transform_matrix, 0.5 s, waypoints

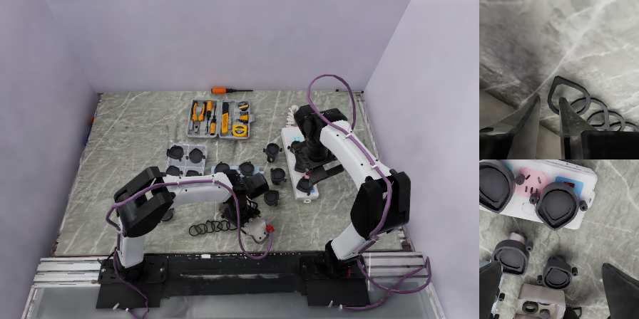R 268 -235 140, 7 -24 -97, -95 -31 1, 88. L 149 -10 19, -19 -17 -97, -72 69 2, 17. Camera -185 -1 953, 52 -2 -85, -2 -100 1
right matrix: 0.308 -0.949 0.066 0.268 -0.918 -0.315 -0.243 -0.235 0.251 0.015 -0.968 0.140; gripper: 0.088
left matrix: -0.664 -0.723 -0.190 0.149 -0.703 0.691 -0.170 -0.010 0.254 0.021 -0.967 0.019; gripper: 0.017

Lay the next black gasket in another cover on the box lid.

right matrix: 0.309 -0.949 0.065 0.268 -0.917 -0.316 -0.243 -0.235 0.251 0.015 -0.968 0.140
left matrix: -0.665 -0.723 -0.184 0.149 -0.702 0.690 -0.175 -0.009 0.253 0.013 -0.967 0.016; gripper: 0.014
